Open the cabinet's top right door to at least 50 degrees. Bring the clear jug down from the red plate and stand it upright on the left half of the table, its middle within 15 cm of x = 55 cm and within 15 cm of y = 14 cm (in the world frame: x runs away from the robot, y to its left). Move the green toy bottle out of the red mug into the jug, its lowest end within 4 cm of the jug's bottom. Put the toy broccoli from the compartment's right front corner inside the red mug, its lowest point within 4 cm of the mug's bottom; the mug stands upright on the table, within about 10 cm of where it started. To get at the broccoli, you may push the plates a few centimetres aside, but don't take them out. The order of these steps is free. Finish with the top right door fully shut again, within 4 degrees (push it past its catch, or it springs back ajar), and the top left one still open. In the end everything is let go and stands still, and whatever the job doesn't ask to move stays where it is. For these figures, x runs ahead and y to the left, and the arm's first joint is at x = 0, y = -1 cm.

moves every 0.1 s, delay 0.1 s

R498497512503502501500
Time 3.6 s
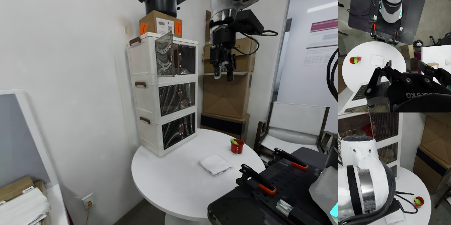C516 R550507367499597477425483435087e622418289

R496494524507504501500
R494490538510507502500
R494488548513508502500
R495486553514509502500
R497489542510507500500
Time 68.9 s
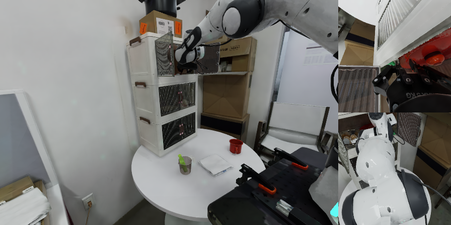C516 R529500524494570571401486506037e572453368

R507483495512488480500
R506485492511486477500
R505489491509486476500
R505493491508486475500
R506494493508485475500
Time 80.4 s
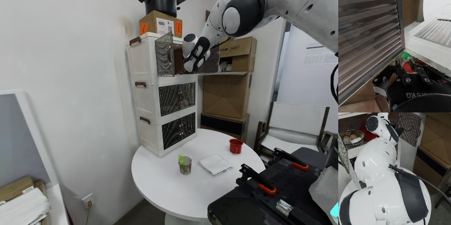C516 R540497528510555583442571460037e572453367

R501504513494498498500
R499504511494499500500
R498504510494499502500
R497504508493499503500
R497505508493499503500
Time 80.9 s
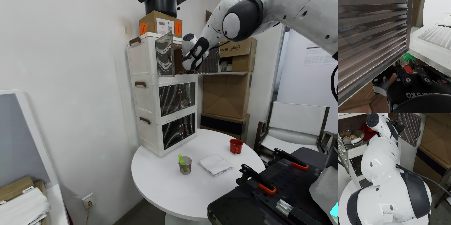C516 R540498531512559580447571455037e574456371

R497505507493499503500
R497505508493499504500
R497506507493500505500
R497506507493500506500
R498506507494501508500
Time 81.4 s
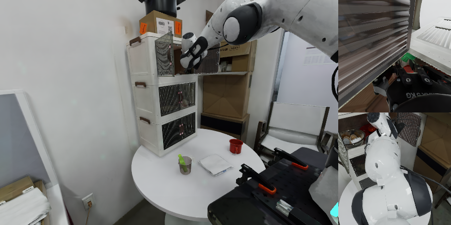C516 R540500531511564576447568450037e575459373

R498505507494502509500
R499505507494502509500
R498505507494502509500
R498505506494501509500
R498505506494501509500
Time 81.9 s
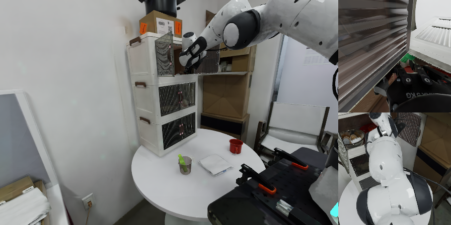C516 R540501532510569572442563448037e576463376

R499505506494501508500
R499505506495501508500
R499505505496501507500
R499505505496500507500
R499505504497500506500
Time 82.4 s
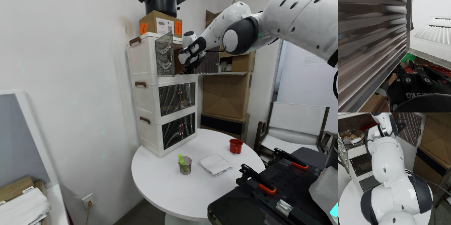C516 R540501533509571569439559447037e577467378

R499505504497500506500
R499505504498499506500
R499504504498499505500
R499504503499499503500
R500503502
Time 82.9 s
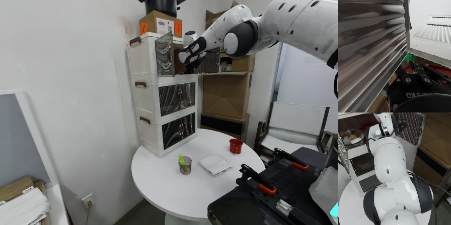C516 R540502534506573568437555446037e578469379

R500503502
R500503501
R500503501
R501503500
R501502500
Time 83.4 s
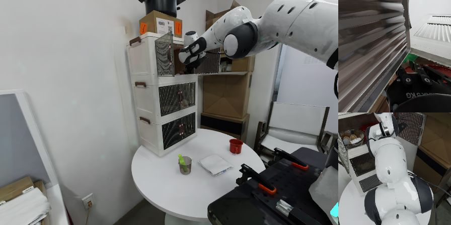C516 R540502534505573568436555446037e579470380

R501502500
R501502500
R501502500
R501502500
R501502500
R501502500
R501502500
R502503500499502500500
R502503501499504501500
R503504501499505502500
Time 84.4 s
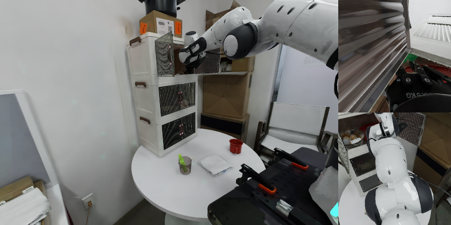C516 R540502534505574568436554446037e579471380

R503504501499506502500
R503504501500507503500
R503505501500507503500
R503505501500507503500
R503504501500507503500
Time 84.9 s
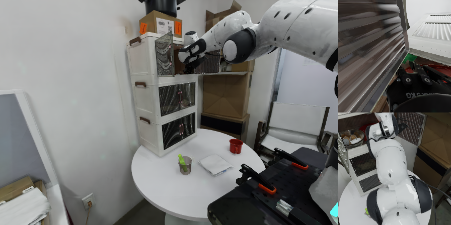C516 R540503534506575566432551448037e579474382

R503504501500506502500
R503504501500506502500e501520506
R503503501500506502500e502518505
R503502501500506502500e501517504
R504501501500505501500
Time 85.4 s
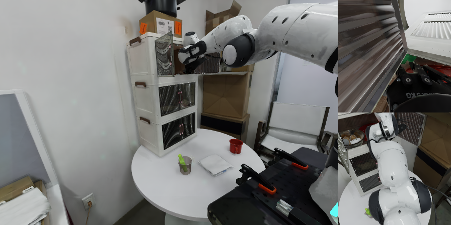C516 R540504534505575566429549450037e580479383

R504501500500505500500
R504499499500505499500
R504499498500504499500
R504499498499504499500
R503499498499504499500
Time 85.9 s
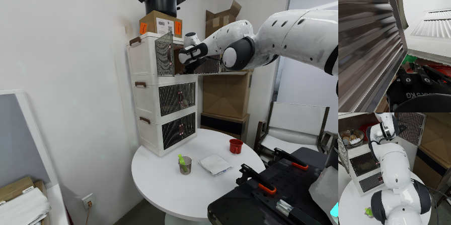C516 R540504535505575566428549451036e580482384

R503499498499504499500
R503499498499504499500
R503499498499503499500
R503499498499503499500
R503499498499503499500
R503499498499503499500
R503499498499503499500
R503499498499503499463
R503499498499503499463
R503499498499503499463
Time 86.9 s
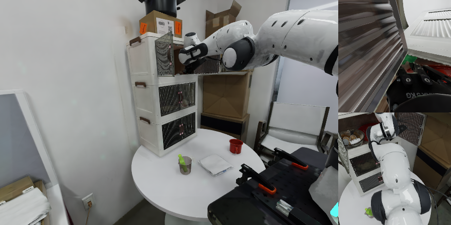C516 R540504535505575566428549451035e580482384

R504499498499503499465
R503499498499503499465
R503499498499503499465
R503499498499503499490
R503499498499503499490
R503499498499503499490
R503499498499503499490
R503499498499503499490
R503499498499503499490
R503499498499503499490
R503499498499503499490
R504499498499503499490
R503499498499503499490
R503499498499503499490
R503499498499503499490
R504499498499503499490
R504499498499503499490
R503499498499503499490
R503499498499503499490
R503499498499503499490
R503498497500502496490
R503497496501501494490
R503495495502500492490
R503494494503499490490e495453485
R502493494504498488490e494447483
R502492493504496488490
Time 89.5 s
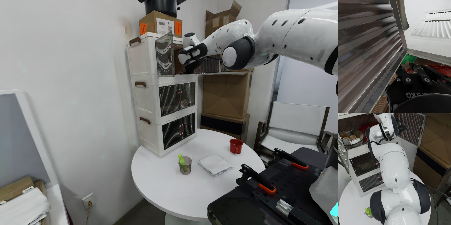C516 R540504535508573567430552452035e580480383

R503492492504496488490
R503492492504496488490
R503490492506497488490
R503489492507497489490
R503488491509498490490
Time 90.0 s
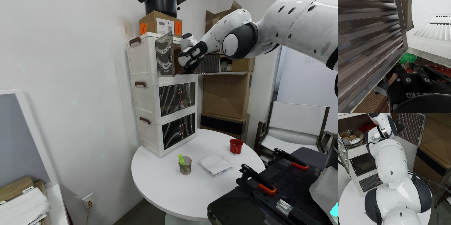C516 R540502534514569571437562452035e578470380

R503487491509499490490
R503488491507499492490
R504490492505499494490
R504492492502499497490
R504493492501499498490
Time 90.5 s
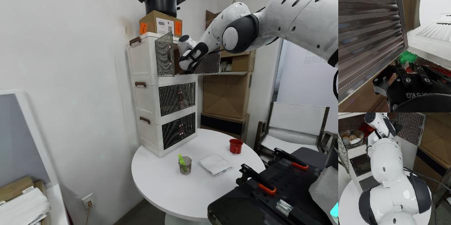C516 R540501534517562576442569457035e576465377

R504493492
R503493492
R504494492
R504497492
R504503493
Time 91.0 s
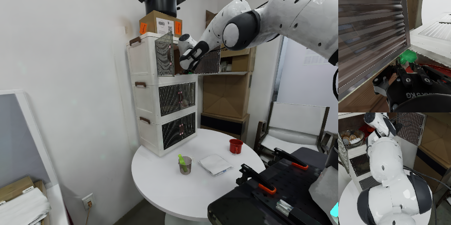C516 R540497533517560578443571458035e576463376

R502509495
R501511497
R500509500
R499505501
R499500502
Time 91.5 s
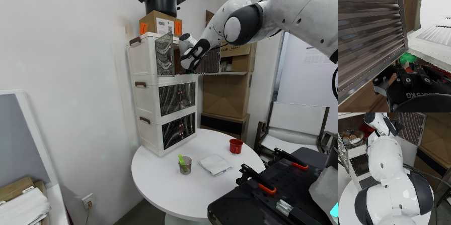C516 R541500532518562576443570457035e576460374

R499498502
R499498503
R499498502
R499498502
R499498502
R499499502
R499500502
R500501502
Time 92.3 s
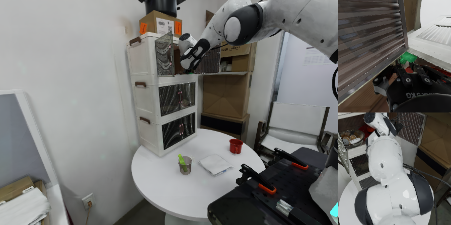C516 R541499532518562577443570457035e576460374

R500502502
R500502502
R500502501
R501502501
hold
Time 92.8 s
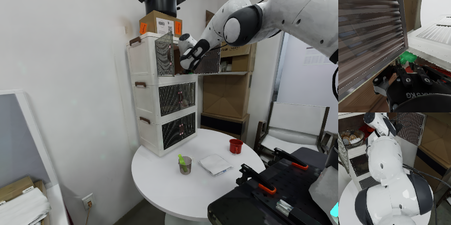C516 R540499532518561577443570457034e576460375

R502500500
R502499500
hold
hold
hold
hold
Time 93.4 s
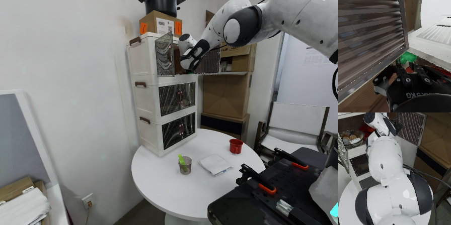C516 R541499532518561577443570457034e576461375

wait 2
R499496499504499499490
R498492499509499499490
R496488498513498498490
R496487494514498498490
R497485490513496499490
R497483487512494500490
